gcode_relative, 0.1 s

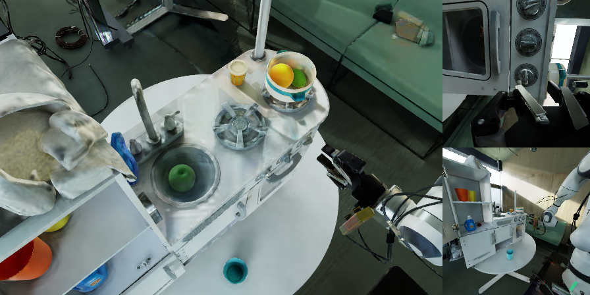R 564 -182 413, 100 4 -3, 3 3 100, 53. Camera 442 263 1177, 35 -29 -89, -64 -77 0

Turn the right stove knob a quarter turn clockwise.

G91 G1 X-0.8 Y1.0 Z-1.4 A0.5 B-0.4 C-0.3 S52.3
